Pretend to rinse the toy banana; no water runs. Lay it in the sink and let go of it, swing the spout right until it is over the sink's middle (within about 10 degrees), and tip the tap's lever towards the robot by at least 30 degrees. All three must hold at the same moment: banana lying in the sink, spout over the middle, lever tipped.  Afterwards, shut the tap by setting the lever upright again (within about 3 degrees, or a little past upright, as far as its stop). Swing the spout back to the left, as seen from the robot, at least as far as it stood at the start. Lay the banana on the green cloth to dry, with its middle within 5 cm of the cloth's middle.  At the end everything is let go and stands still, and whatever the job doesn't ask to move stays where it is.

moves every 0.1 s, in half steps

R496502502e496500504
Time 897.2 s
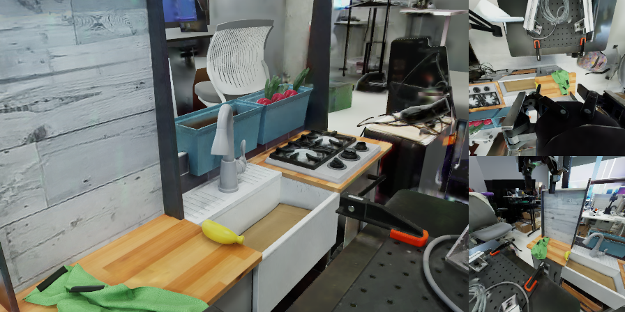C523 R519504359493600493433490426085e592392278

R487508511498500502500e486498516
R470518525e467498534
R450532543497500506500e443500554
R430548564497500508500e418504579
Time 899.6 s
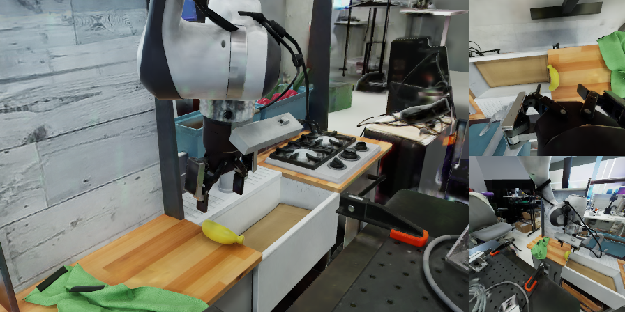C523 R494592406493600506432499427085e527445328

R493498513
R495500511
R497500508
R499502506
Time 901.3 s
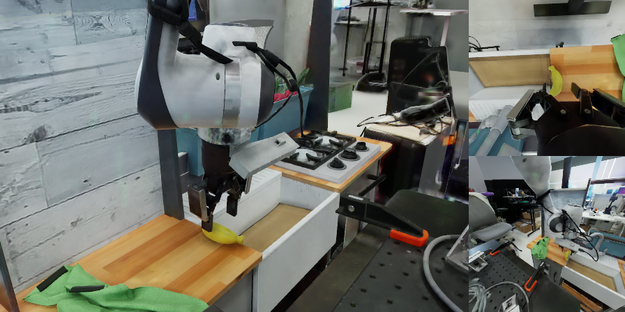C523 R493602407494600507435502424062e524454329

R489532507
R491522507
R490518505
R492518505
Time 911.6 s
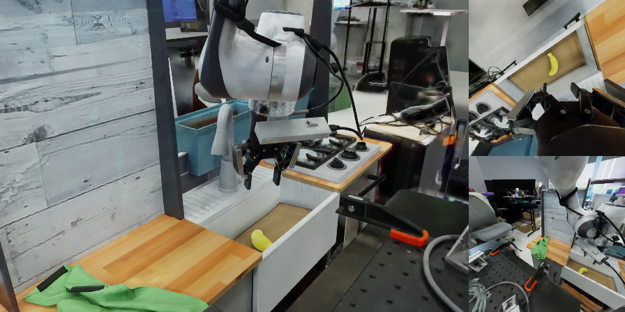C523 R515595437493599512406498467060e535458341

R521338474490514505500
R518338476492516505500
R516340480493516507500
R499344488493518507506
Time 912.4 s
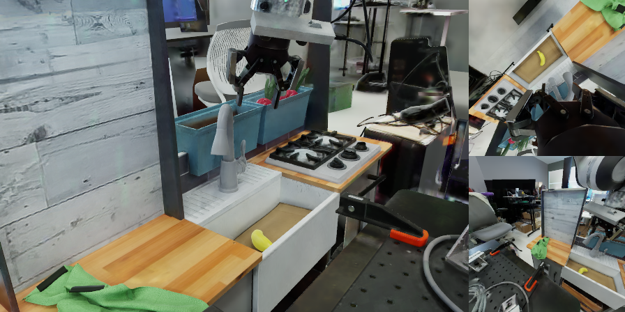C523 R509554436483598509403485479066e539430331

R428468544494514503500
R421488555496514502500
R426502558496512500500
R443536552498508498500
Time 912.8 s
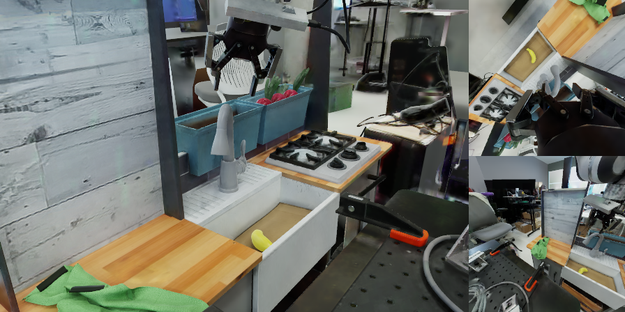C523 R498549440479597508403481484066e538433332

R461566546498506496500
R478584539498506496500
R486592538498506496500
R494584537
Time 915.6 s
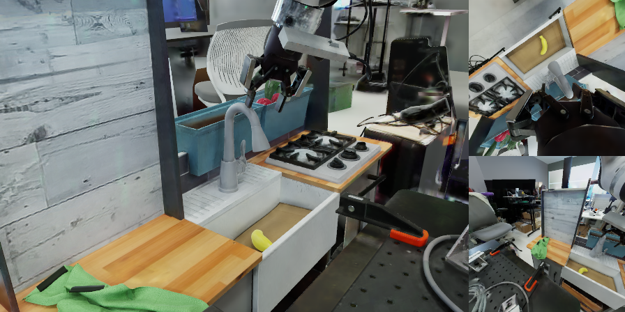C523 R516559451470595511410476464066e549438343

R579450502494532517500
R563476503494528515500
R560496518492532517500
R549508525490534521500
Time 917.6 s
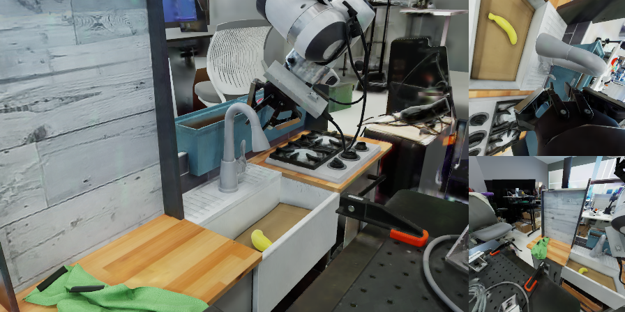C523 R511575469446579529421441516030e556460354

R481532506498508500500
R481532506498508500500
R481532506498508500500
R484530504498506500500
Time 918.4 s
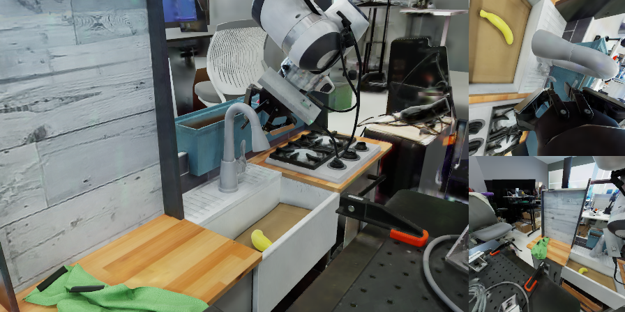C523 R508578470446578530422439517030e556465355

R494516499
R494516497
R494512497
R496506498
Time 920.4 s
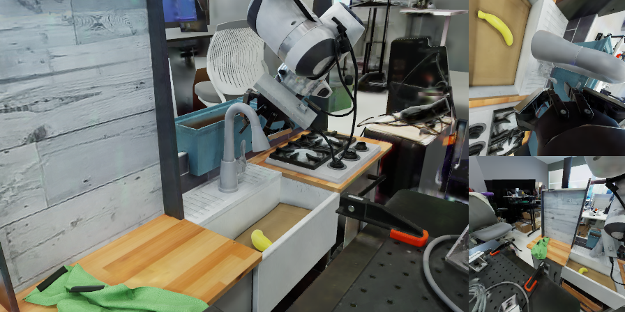C523 R507582470447579531422440520030e554468354

R482546520
R478546520
R478544520
R493534513
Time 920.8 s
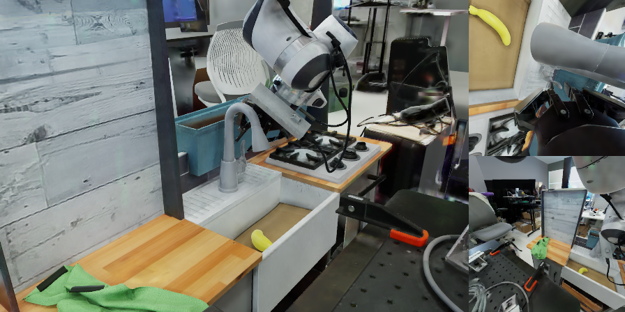C523 R505587471447579531423440521030e554475354

R509526505
R522516498
R529508493
R533506488
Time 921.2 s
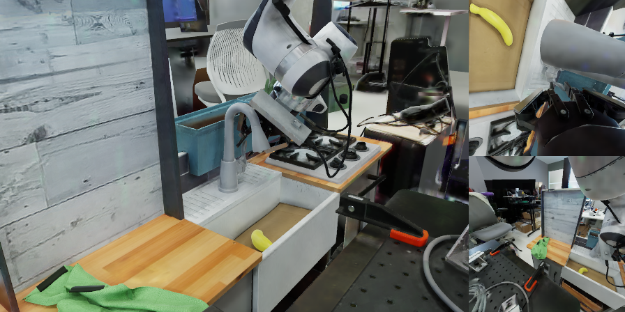C523 R506590471447579531422440521030e554478354

R535506484
R532504483
R523498486
R518494484
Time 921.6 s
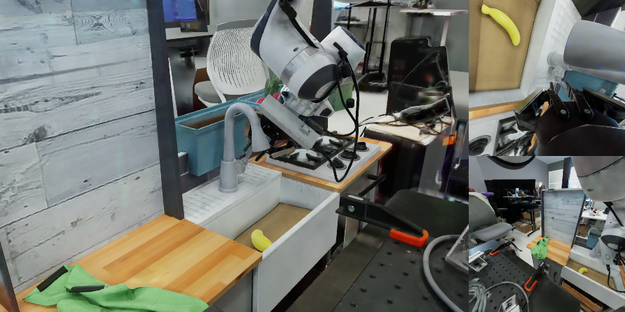C523 R510593470448580530422441521030e555477355

R516494484
R516494482
R516496482
R513494487
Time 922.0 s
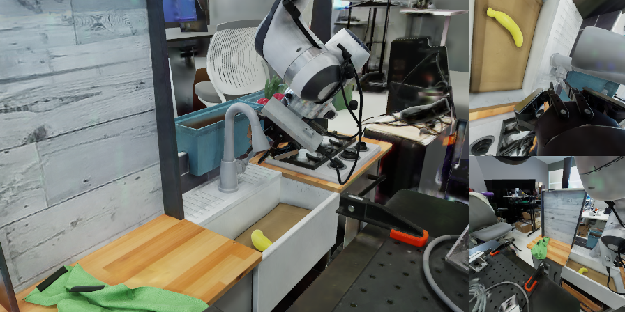C523 R512594468447580530422441520030e556476355

R509490489
R507488491
R505488493
R505488493
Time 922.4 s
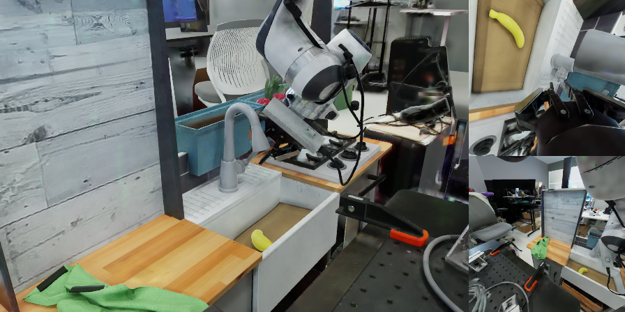C523 R512594468447580530422441520030e556475355

R506488495
R506490495
R504492498
R502494498
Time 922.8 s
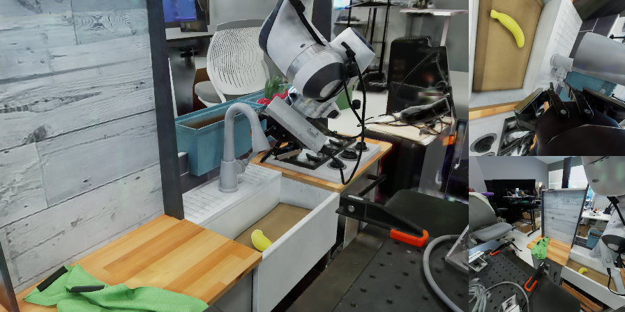C523 R513592467447579530422440519030e557473356

hold
hold
hold
R500504502
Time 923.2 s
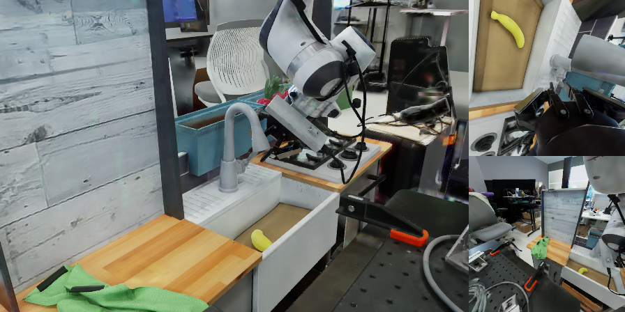C523 R513592467447579530422440519030e557472356

R500504502
R500504502
R500504502
R500504502
R500504502
R500504502
R500504502
R500504502
R500504502
R500504502
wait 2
R498500504
R498500504
R486492505
R474484505
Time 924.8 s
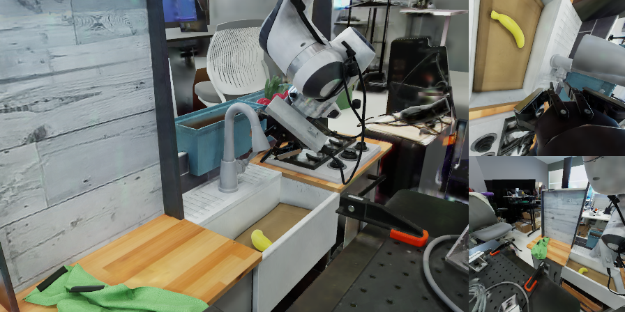C523 R513592467446579530422440519030e557472356

R469476507
R467472512
R469474515
R475478515
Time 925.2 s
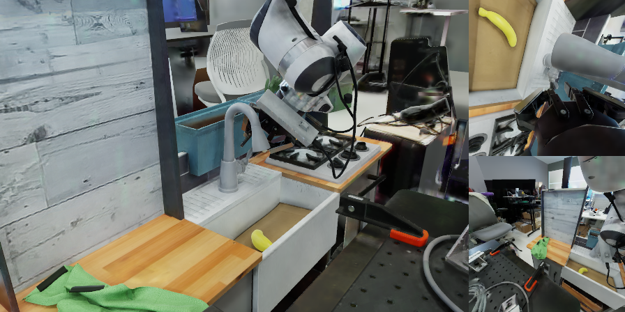C523 R508589469446578531423439518030e555472355

R479484514
R487492507
R489498507
R487500507
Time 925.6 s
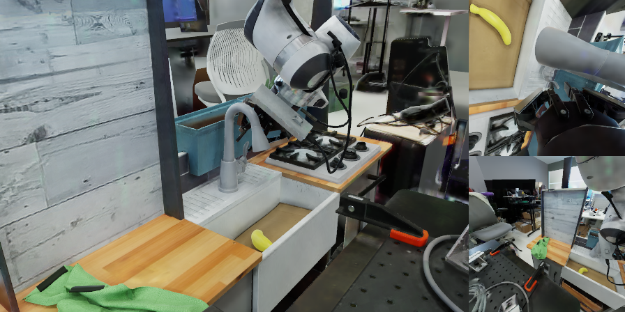C523 R506586471446578532423439518030e554473354

R485500510
R483498510
R485500508
R490500503
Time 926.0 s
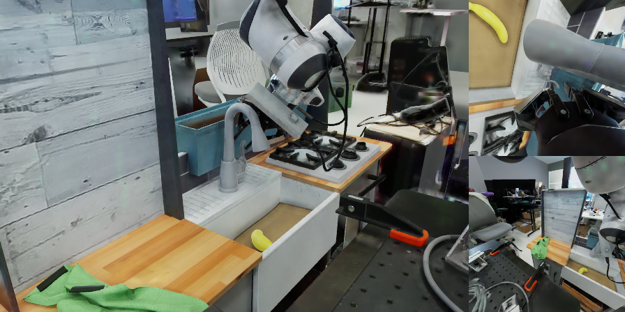C523 R504586472447578533423440519030e554475354

R494502499
R498502496
R498502496494496499500
R498502496494498499500
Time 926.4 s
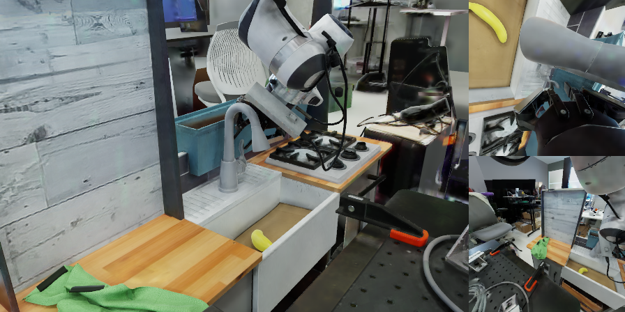C523 R503586473447578532422440519030e553476354

R498502496
hold
hold
hold
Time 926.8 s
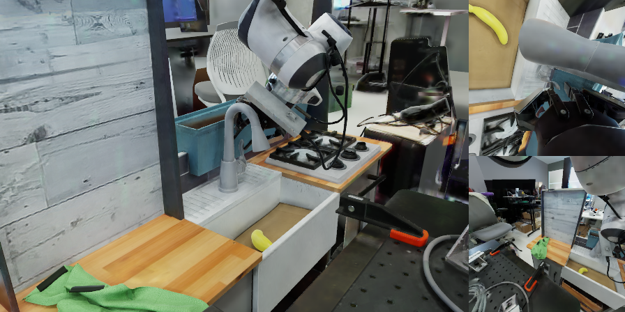C523 R503586472447579531422440519030e554476354

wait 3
R515480494
R531462489
R554448476
R572438462
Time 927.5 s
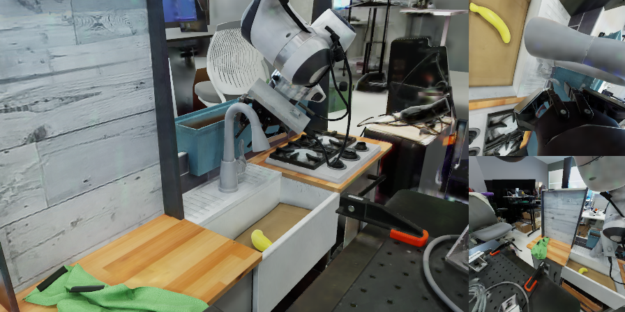C523 R507584472448580531421441520030e554473354

R566444459
R566454437496500500483
R559466415492502499483
R547474411492502499486
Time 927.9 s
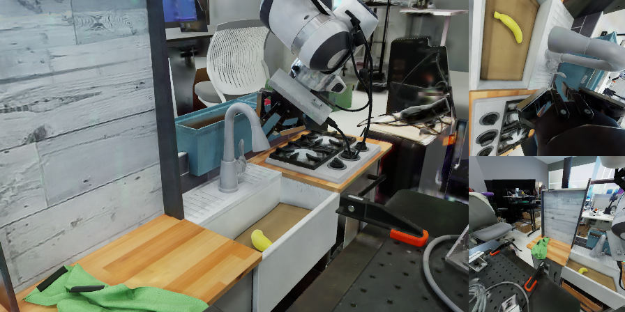C523 R517580469450581530421443522015e556462354

R532480400492502499486
R521482391494502497491
R501484391497498494493
R483484395501496492500
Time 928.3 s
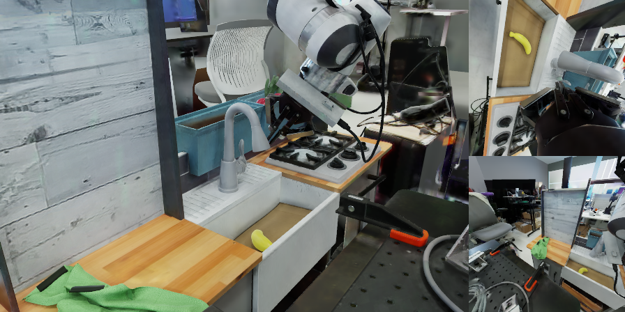C523 R519580458451583526420445525004e556453352

R469484399505492489500
R464482403507488487500
R458482410507486487496
R457482416507486487514
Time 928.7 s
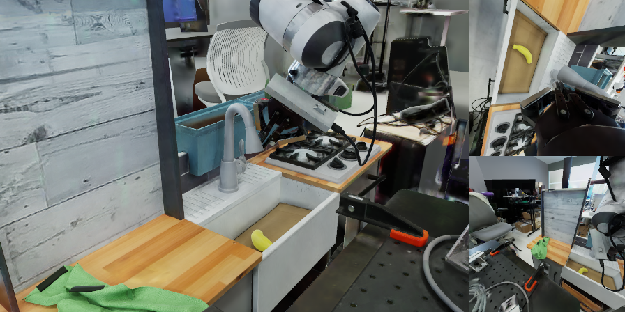C523 R514580449454585525417448520003e553448350

R452482425507486487500
R449484433507486487500
R446484441507486487492
R446486449507486487486
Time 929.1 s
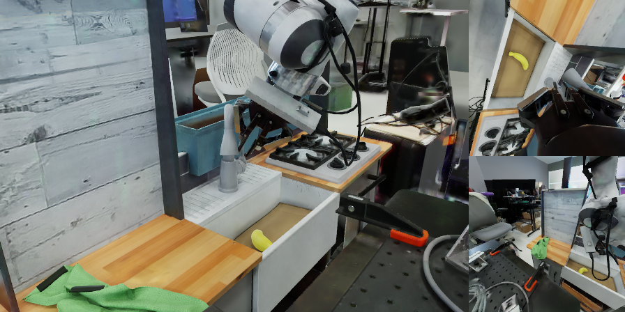C523 R503580442456587524413452513010e547446346

R455486456505488487489
R464486466503490488500
R471488473503492488500
R476488480505494489500
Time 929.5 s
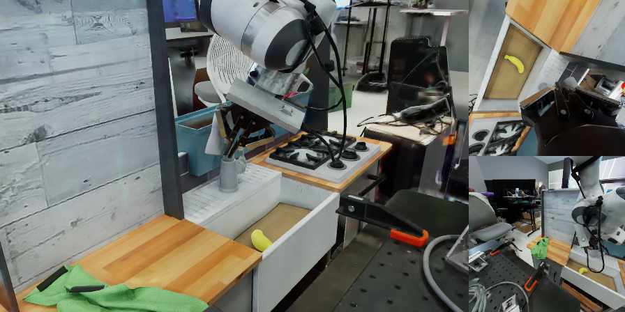C523 R496580438458588521410456507004e543446343

R484488486505496491500
R495488490503498494496
R533492486505494485514
R567494483506488477512
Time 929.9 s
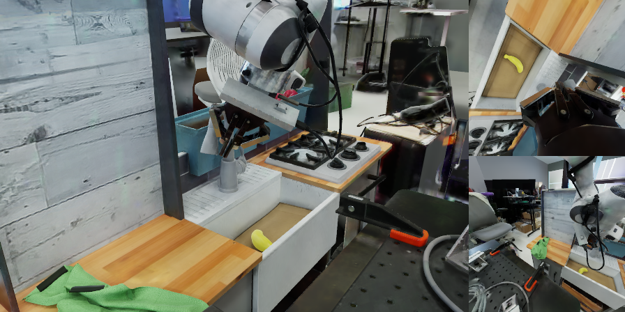C523 R496579438461590521409460504007e541446342

R568496479506488477512
R573508468505480471515
R574516460505472467512
R566532457504462463520
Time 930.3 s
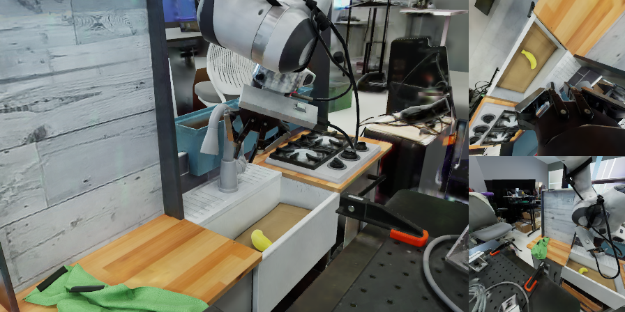C523 R506582437472594520404472494027e540446341

R558546458502458464511
R548566461500454464521
R543582465498452464513
R534594474497458468519
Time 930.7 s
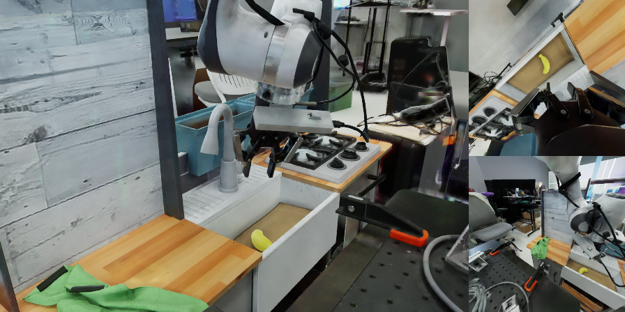C523 R513591432486598515404490475048e536450340

R523596488497464476512
R514588497498472482506
R508576501497478486500
R505562506497484492500
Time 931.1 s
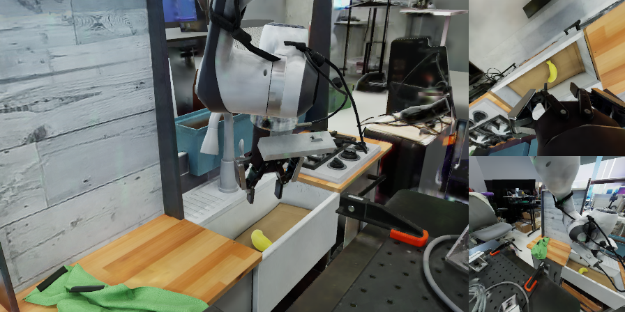C523 R515603431494599512406498465057e533460340

R499548506498488496500
R497538506498492498500
R494532505498494498500
R496526504
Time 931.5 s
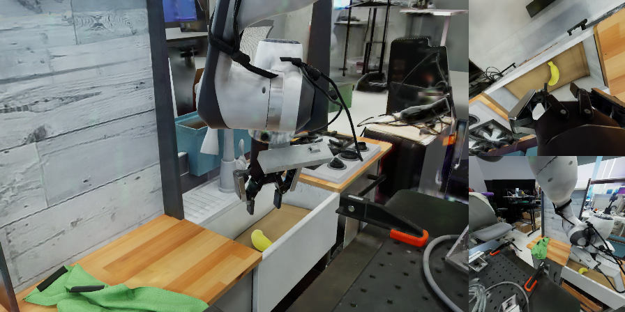C523 R515610432496599511408501461057e533467341

R496524502
R498522500496498500500
R498522500
R500520500
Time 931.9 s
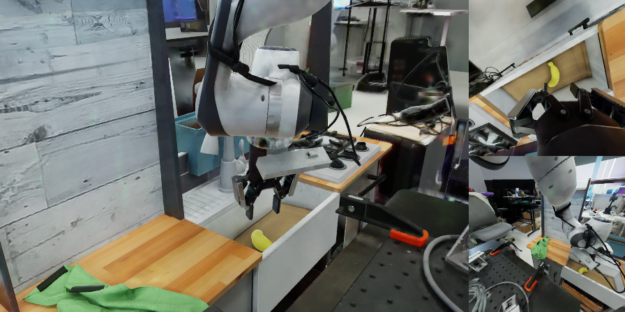C523 R515613432496599511408501460057e533470341

R500514502
R500510500
R500504500
hold
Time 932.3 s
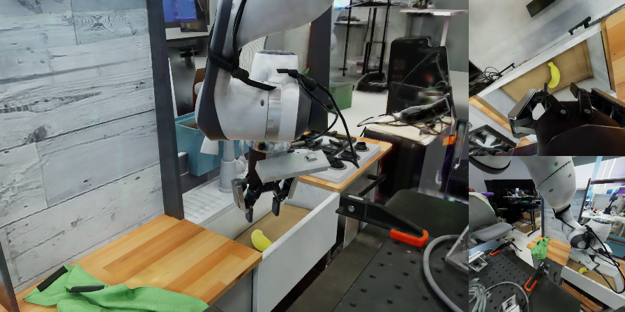C523 R515614432497599511408501460057e533472341

hold
hold
hold
hold
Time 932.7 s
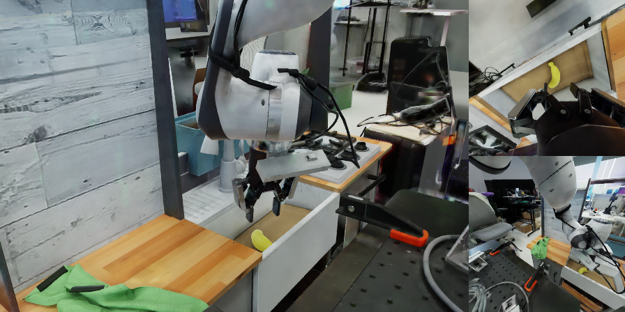C523 R515614432497599510408501460057e533472341

hold
R496500496
R496500496
R496498496
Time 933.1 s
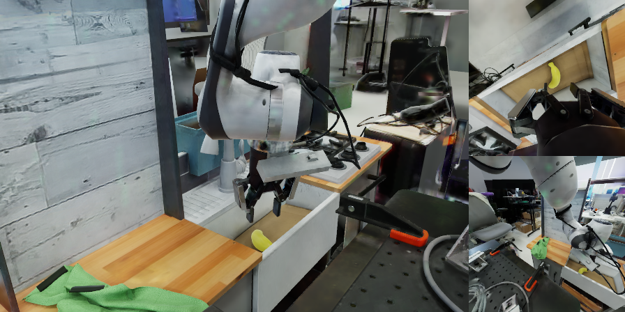C523 R515614432496599510408500460057e533472342

hold
hold
hold
hold
